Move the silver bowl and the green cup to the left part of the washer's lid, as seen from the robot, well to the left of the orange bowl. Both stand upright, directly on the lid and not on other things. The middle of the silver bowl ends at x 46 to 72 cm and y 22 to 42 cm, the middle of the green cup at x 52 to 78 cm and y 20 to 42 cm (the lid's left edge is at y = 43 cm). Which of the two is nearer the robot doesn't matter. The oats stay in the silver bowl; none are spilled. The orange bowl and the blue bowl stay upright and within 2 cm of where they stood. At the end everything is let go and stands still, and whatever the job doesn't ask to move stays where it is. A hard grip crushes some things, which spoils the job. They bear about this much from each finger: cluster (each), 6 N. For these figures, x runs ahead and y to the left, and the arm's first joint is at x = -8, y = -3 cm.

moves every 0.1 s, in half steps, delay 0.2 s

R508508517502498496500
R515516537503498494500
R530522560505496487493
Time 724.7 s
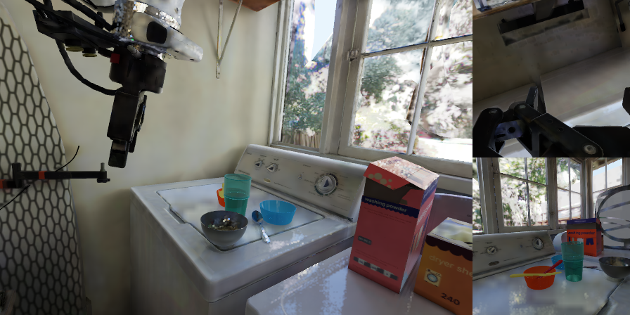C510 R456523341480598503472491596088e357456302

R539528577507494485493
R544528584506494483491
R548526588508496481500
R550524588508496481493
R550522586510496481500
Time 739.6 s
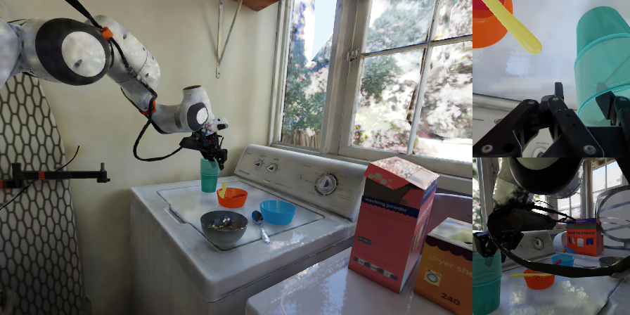C510 R485553493528587540419499558040e415476363

R483442399493498511500
R489468383491496513500
R492484376491494515500
R492492376491494515500
R491494378491492515500
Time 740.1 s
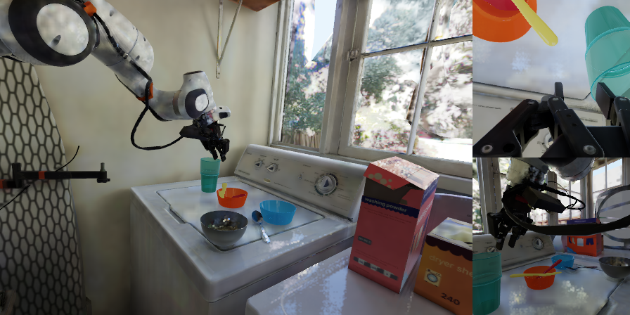C510 R488544482526588539420497559040e413469355

R487494381491492515500
R485494383492492517500
R485494385492492517500
R486492389492492517500
R488494391491492515500
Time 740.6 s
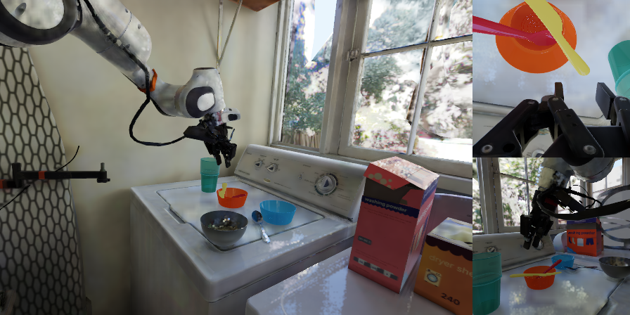C510 R493547463518592535419494559040e411464347

R488494393493492515500
R488494395494492517500
R488494395494492517500
R490494394494492517500
R490494396494494517500
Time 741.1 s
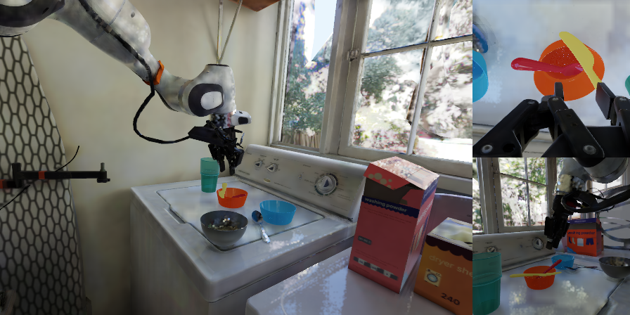C510 R497549446510595530419490558040e411462341

R491494398496494516500
R491494400496492516500
R491492400496492516500
R491492402498492516500
R491492404498492516500
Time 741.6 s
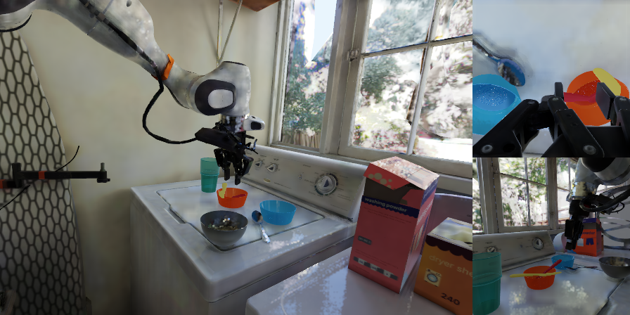C510 R502552428502597525420487558040e411461337

R489492407498492516500
R489492409498492516500
R490490411499492516500
R492490412499494516500
R494488414501494516500
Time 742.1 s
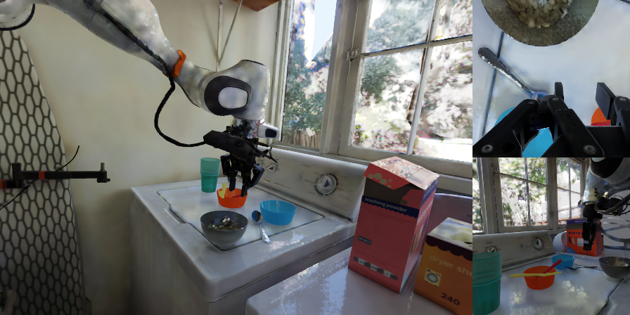C510 R506556410494598519420483558040e413460334

R496488416501494516500
R499488420501492516500
R493484448503492512500
R494484456505492512500
R495484464505494510500
